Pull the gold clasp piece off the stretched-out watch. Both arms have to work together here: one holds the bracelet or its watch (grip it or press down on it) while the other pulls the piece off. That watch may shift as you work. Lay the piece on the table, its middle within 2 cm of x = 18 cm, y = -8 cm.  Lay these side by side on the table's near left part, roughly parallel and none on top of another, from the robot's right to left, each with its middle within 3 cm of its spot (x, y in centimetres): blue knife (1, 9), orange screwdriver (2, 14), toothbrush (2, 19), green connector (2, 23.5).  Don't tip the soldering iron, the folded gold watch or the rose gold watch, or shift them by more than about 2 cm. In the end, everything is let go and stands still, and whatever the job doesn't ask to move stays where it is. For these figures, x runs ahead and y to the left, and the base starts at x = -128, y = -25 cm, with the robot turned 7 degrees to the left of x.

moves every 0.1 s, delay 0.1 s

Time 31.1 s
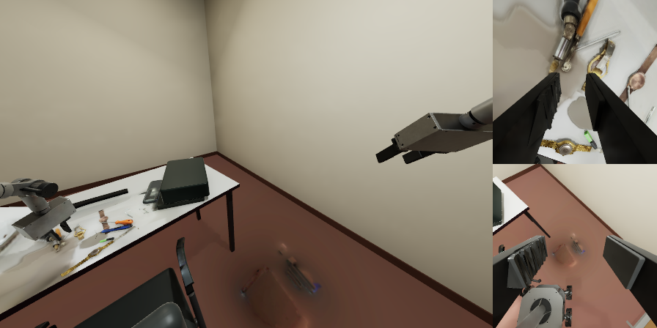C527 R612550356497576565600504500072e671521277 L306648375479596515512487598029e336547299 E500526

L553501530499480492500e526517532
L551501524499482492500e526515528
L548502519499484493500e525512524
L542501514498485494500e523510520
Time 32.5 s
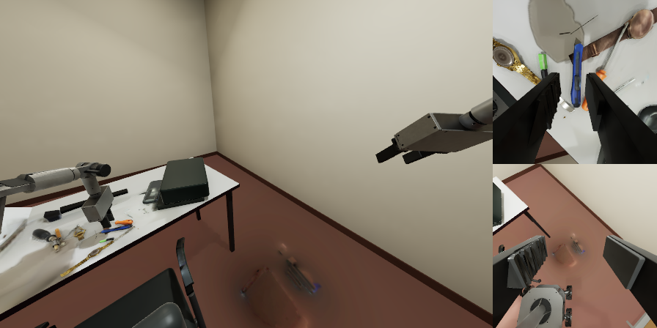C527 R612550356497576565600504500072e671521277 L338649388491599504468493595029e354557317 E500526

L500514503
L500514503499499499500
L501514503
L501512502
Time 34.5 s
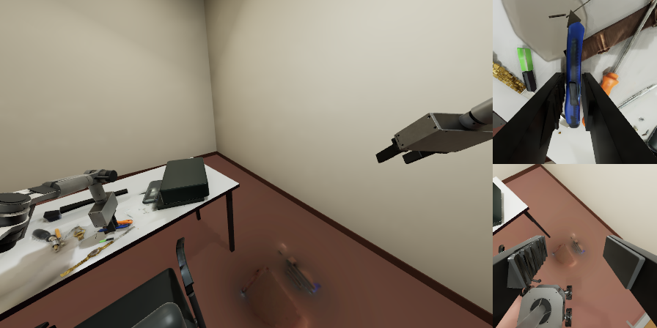C527 R612550356497576565600504500072e671521277 L338655389491600503467495594019e360563320 E500526

L497475500
L499492502
L500498501
hold
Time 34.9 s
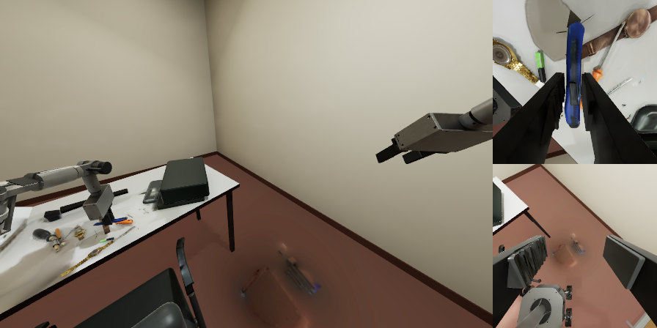C527 R612550356497576565600504500072e671521277 L338648389491600503467494594019e356557318 E500526

hold
hold
hold
hold
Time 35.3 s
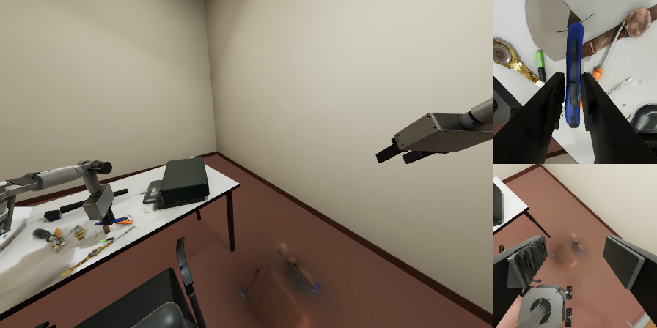C527 R612550356497576565600504500072e671521277 L338648389491600504467494594019e356557318 E500526

L499500500500501500490e499499499
L496499499500504500490e497498498
L492498497500507501490e493496495
L487497496500510502490e490494493
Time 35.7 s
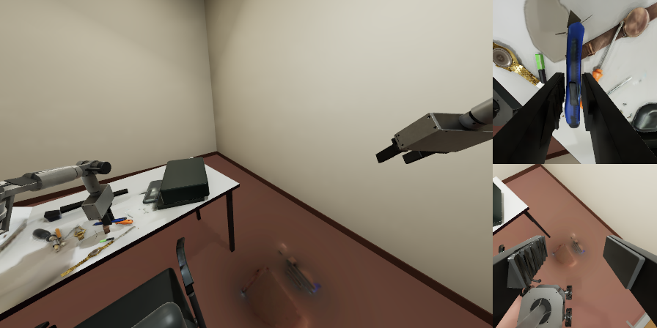C527 R612550356497576565600504500072e671521277 L336647389491600504473493596019e354556317 E500526

L483496493500512502490e488492491
L480496490500514502490e485490489
L477496488500517502490e484490487
L475496485499519502490e484490486
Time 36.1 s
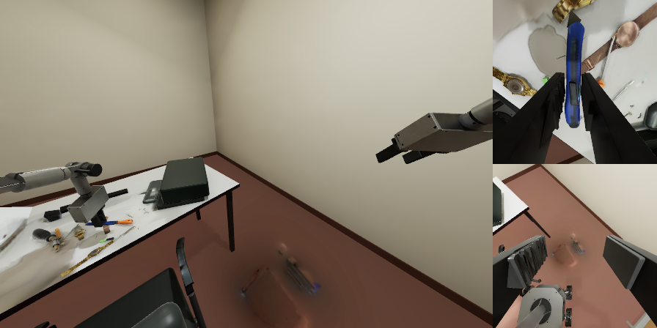C527 R612550356497576565600504500072e671521277 L328646384489599506495493600019e348553313 E500526

L474497482498519502490e484489485
L474498479498520502490e483488483
L474499475498521501490e482488480
L474500472498521501490e482488478
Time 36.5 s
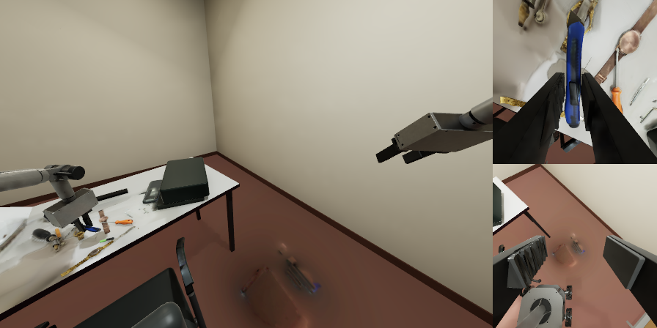C527 R612550356497576565600504500072e671521277 L317646376489599507527497596019e341548306 E500527

L475501470498520501490e483488478
L477503468497520501490e484489478
L480504467497519500490e485490478
L482504467498518499490e486490477
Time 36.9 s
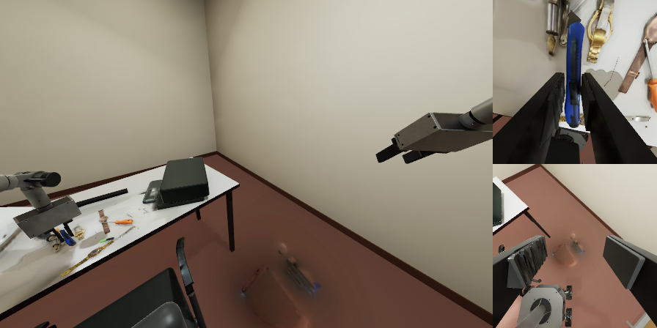C527 R612550356497576565600504500072e671521277 L308647363490599506555500583019e334543296 E500527

L484504467498517499490e487491477
L487505468498516499490e489492478
L491505471499514499490e491492480
L492505472499512499490e492493481
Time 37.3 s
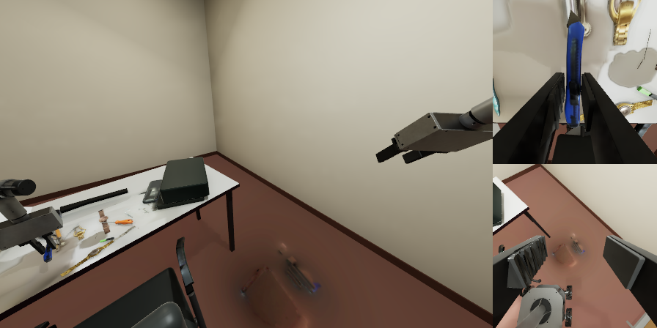C527 R612550356497576565600504500072e671521277 L303648351493600507574500567019e330540287 E500527

L494504476499511499490e494495485
L496504480499508499490e495496488
L497503485499506499490e496498491
L498502491499503499490e498499495
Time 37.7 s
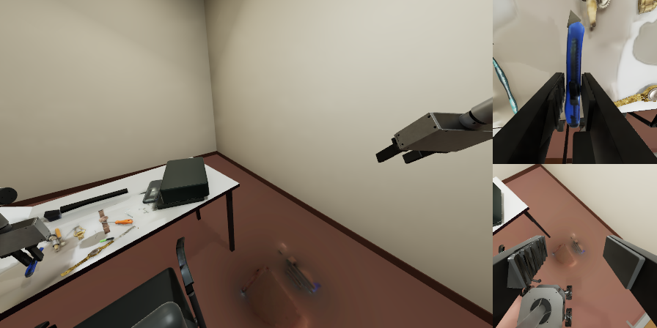C527 R612550356497576565600504500072e671521277 L300650341495600505583501556019e327538282 E500527

L499501498e499500497
L500500500
hold
hold
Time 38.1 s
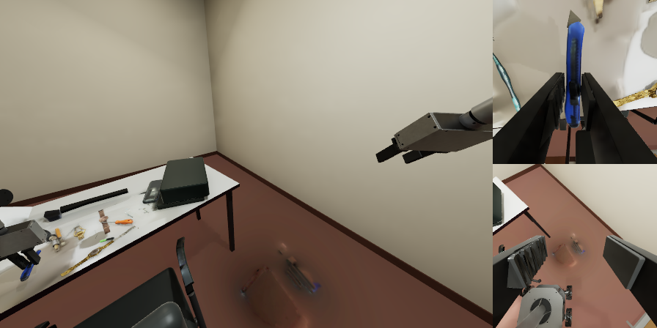C527 R612550356497576565600504500072e671521277 L301650341496600505583500556019e327538281 E500527

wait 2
L500506500
L499512500501501501490
L500514499
L500514497
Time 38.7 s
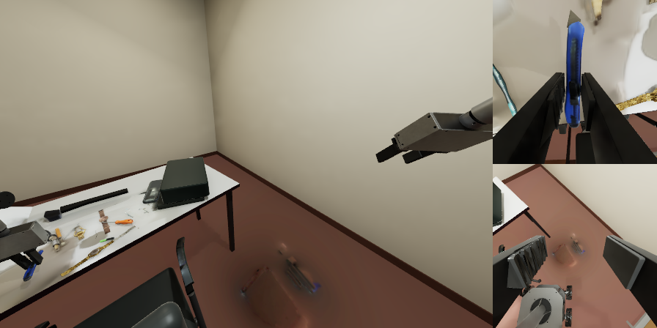C527 R612550356497576565600504500072e671521277 L301654342496600507583500555019e328539283 E500527

L499515498
L499509499
L500507499
L500509500
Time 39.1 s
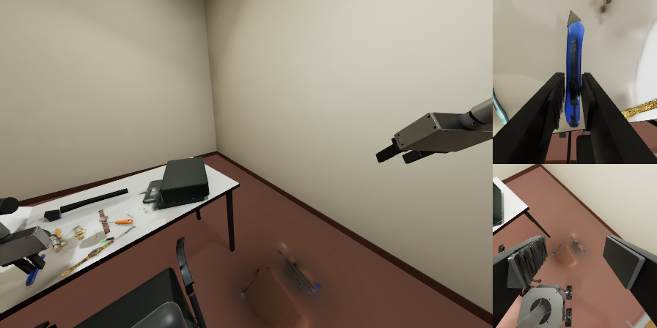C527 R612550356497576565600504500072e671521277 L301658341496600507583500555019e328540285 E500527

L500508499
L500505500
L500502500500500500514
L500500500500500500511
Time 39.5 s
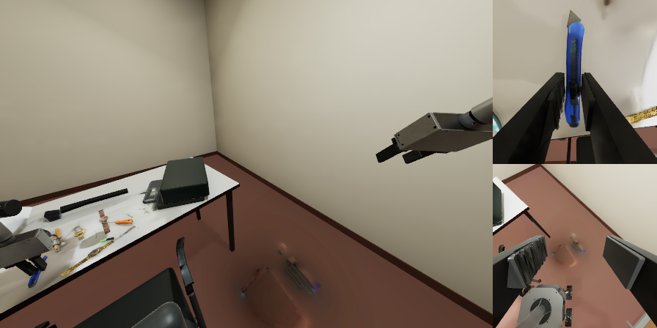C527 R612550356497576565600504500072e671521277 L301661341496600507583500555026e329541287 E500527

hold
hold
hold
hold
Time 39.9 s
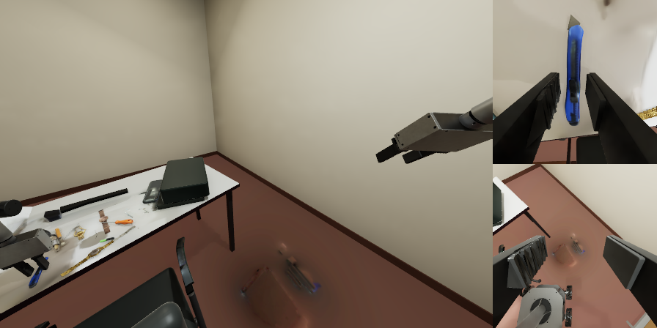C527 R612550356497576565600504500072e671521277 L301661341496600507583500555030e329540286 E500527

hold
L500489500
L500478500
L501468503
L502462504
L506471510501500500507
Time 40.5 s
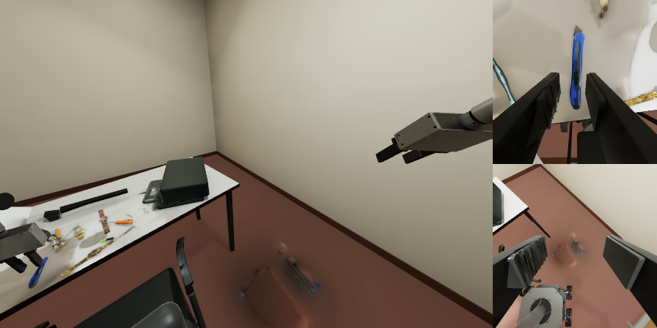C527 R612550356497576565600504500072e671521277 L301648340495600505583501555030e327538281 E500527

L509482514501500500507
L506492509
L502498503
hold
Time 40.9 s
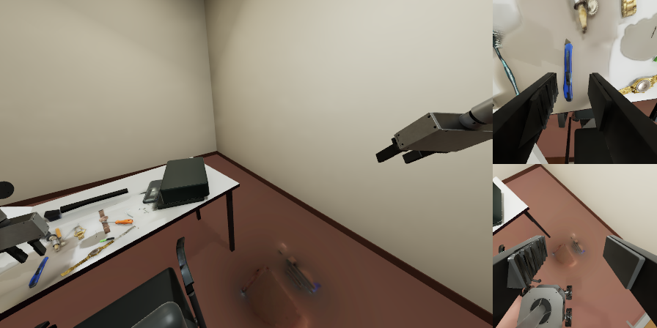C527 R612550356497576565600504500072e671521277 L303644344496600506583500555037e327538279 E500527

hold
L500501502e501501502
L503502507500496500500e502502508
L508504515500492500500e505503515
L512505522500489499500e508505521
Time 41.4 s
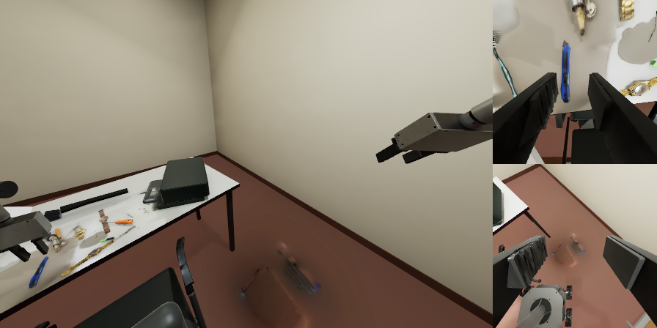C527 R612550356497576565600504500072e671521277 L305644348495600506580500560037e328538283 E500527

L515507527501486499500e511506526
L518507532501483500500e514506530
L523506537501482500500e518507534
L526505542502481500500e521507535
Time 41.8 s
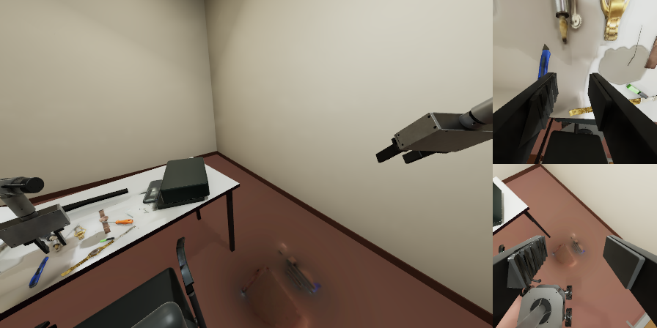C527 R612550356497576565600504500072e671521277 L312647361494600506562499579037e334541295 E500527

L529505542503480500500e524507535
L532504543504480500500e526507533
L533501543504480500500e528507532
L534500541504481500500e530507531
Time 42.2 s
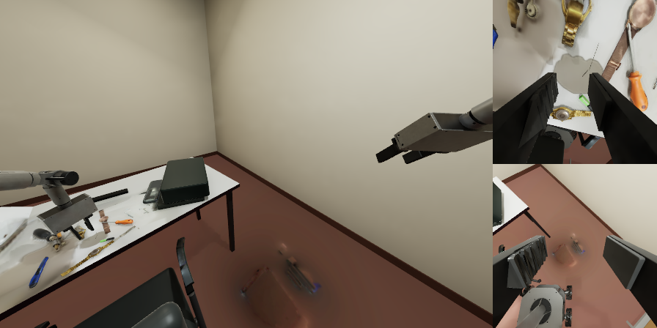C527 R612550356497576565600504500072e671521277 L325649378492599509533494594037e344544308 E500526

L534499538504483499500e530506527
L533498534504485499500e528505523
L530498530504486500500e525504519
L526498525504489500500e521503515
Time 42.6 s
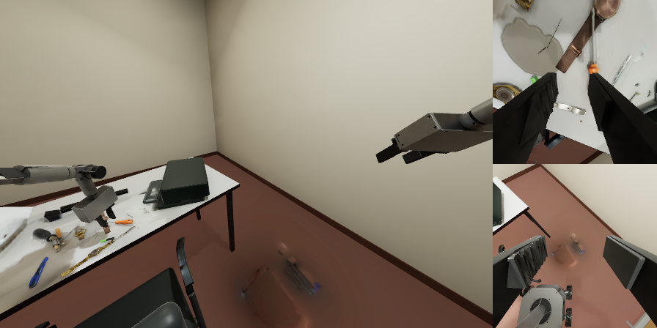C527 R612550356497576565600504500072e671521277 L338648393490599513508488599037e355546318 E500526

L520498518503493499500e516502510
L511498510501496499500e509501506
L504499504e504501502
hold
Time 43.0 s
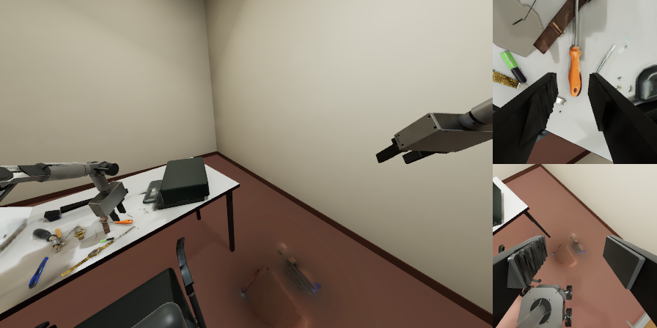C527 R612550356497576565600504500072e671521277 L344647399490598515501485599037e360547322 E500526

hold
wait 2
L500506501501499500500
L500512501501498500500
L500514500500498501500
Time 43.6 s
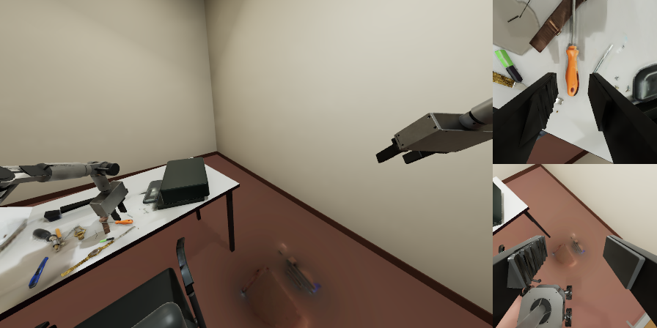C527 R612550356497576565600504500072e671521277 L344649399490598516500484599037e361548322 E500526

L500515501500498501500
L500515502500498500500
L500511501
L500511501
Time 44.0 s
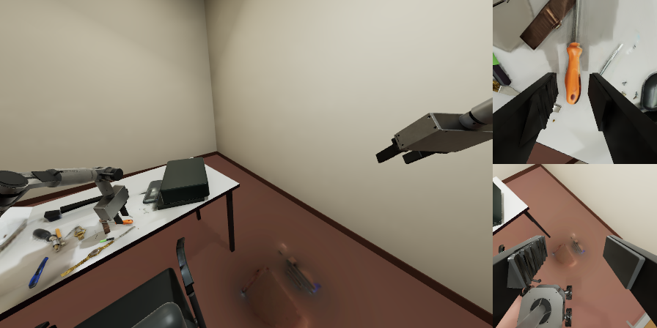C527 R612550356497576565600504500072e671521277 L344655400488598516497484599037e364553324 E500526

L500513502
L500510501
L500508500
L500508501
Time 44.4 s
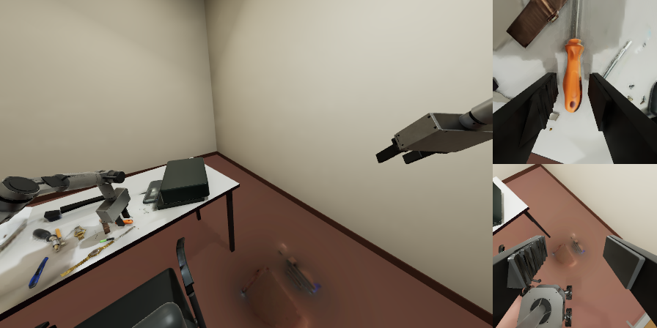C527 R612550356497576565600504500072e671521277 L344659400488598516497483599037e366557325 E500526

L501506500
L500504500
L499501501500499500463
L500501500500500500463
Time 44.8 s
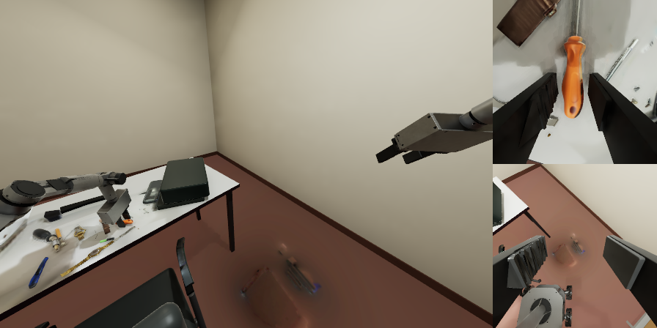C527 R612550356497576565600504500072e671521277 L344661401488598516497484599031e368559325 E500526

L501500500500500500475
L501500500500500500476
L500500500500500500476
L500489498
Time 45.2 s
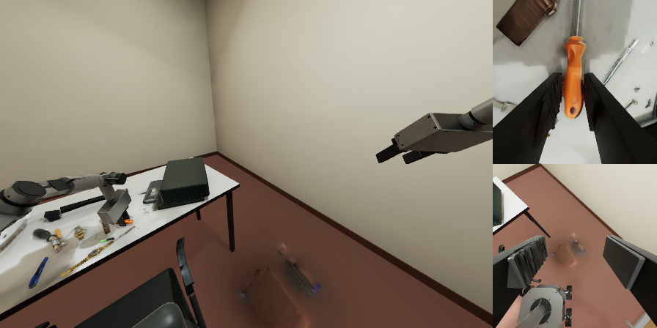C527 R612550356497576565600504500072e671521276 L344661401488598516497483599025e367558325 E500526

L500478497
L499467497
L497460497
L498475500
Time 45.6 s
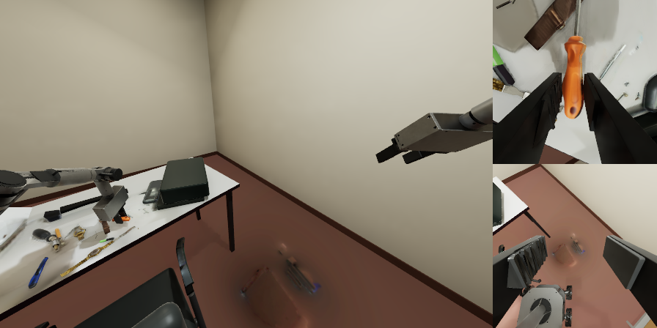C527 R612550356497576565600504500072e671521277 L343649398488598515496485599025e362550323 E500526

L500493502
hold
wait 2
L496499498500501500490e498499499
L485496492499503501490e491496494
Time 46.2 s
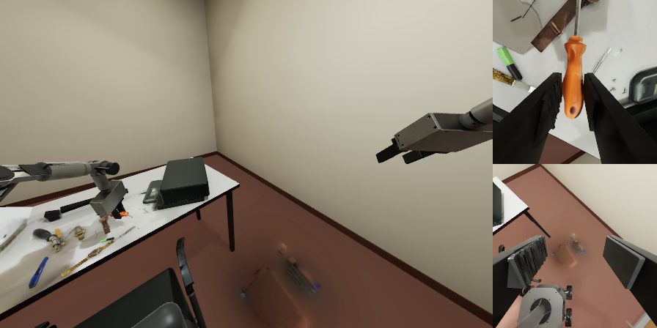C527 R612550356497576565600504500072e671521276 L343647398489598516497484599025e359546321 E500526

L470493483498506503490e482493488
L457491474497509504490e473490481
L448489465496511504490e467489474
L443489457496512504490e463488466
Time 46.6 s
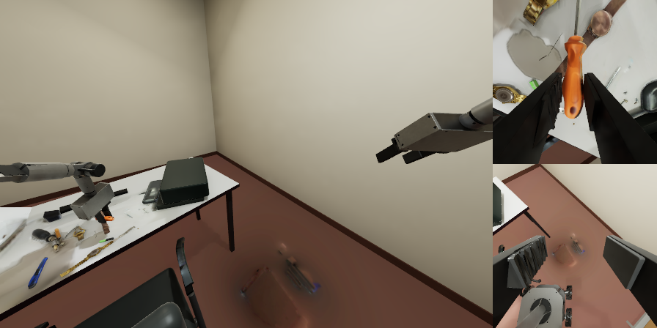C527 R612550356497576565600504500072e671521277 L326644388485598513511489599025e350543313 E500527

L442491448495514503490e461489459
L445494441495516502490e461491453
L451498436495517501490e463494448
L458502433495517500490e467498444
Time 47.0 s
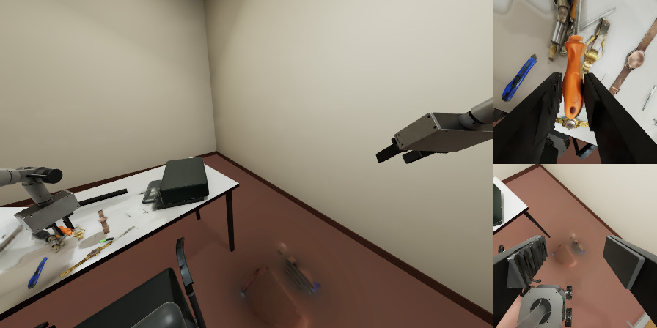C527 R612550356497576565600504500072e671521277 L303641364484598509536497593025e334540294 E500527

L467505433496517499490e472501443
L474509433496517499490e476505442
L486511442498517498490e481510444
L493512449499516497490e487511449
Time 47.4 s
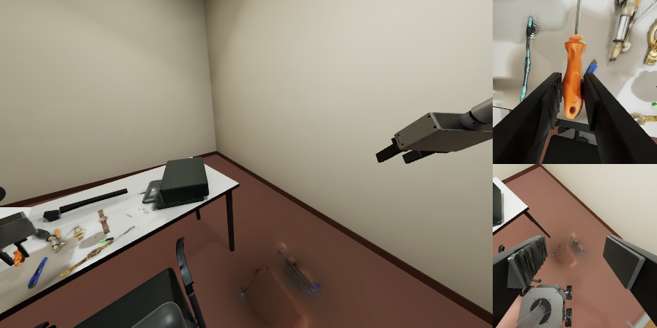C527 R612550356497576565600504500072e671521277 L292645336488599506560502580025e324541272 E500527

L497512455499514497490e492511456
L501510465500511498490e495511464
L503508475500508498490e498509473
L502505486500504499490e499506485
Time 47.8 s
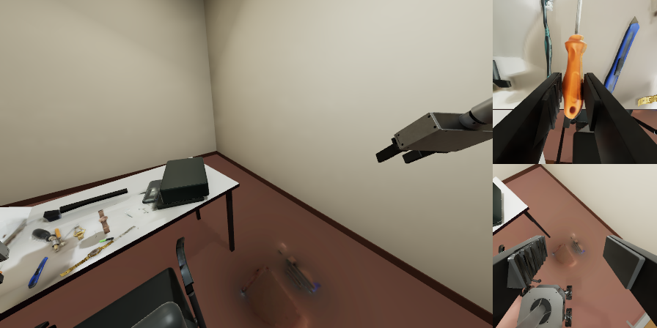C527 R612550356497576565600504500072e671521277 L291649320493599507573501568025e321544256 E500527

L501502495e500502495
L500500499
hold
hold
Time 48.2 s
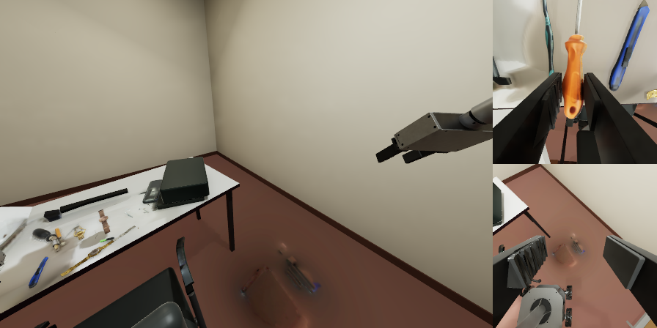C527 R612550356497576565600504500072e671521277 L292650319493599508574500567025e321545254 E500527

hold
L501506500
L502512499
L502514498
L503514498
L503514498
